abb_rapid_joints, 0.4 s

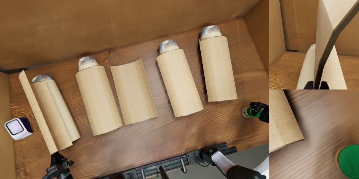R joints -66 81 76 -62 -19 -28, 185 -526 225, 46 -23 -86, -56 -82 -8, 96. L joints 61 65 22 44 49 4, 262 457 255, 98 20 1, 20 -98 -3, 2. Camera 313 70 1034, 15 -4 -99, -28 -96 0
T_ROB_R: MoveAbsJ [-66.1,81.2,76.1,-61.6,-19.3,-27.8], vmax, fine, tool0;
T_ROB_R: g_MoveTo 96.3;
T_ROB_L: MoveAbsJ [61.2,65.3,21.7,43.8,49.3,3.7], vmax, fine, tool0;
T_ROB_L: g_MoveTo 2.5;

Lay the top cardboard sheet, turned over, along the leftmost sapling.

T_ROB_R: MoveAbsJ [-76.5,83.4,72.1,-58.7,-20.5,-39.5], vmax, fine, tool0;
T_ROB_R: g_MoveTo 101.3;
T_ROB_L: MoveAbsJ [61.6,65.0,22.8,43.6,50.5,42.6], vmax, fine, tool0;
T_ROB_L: g_MoveTo 0.0;
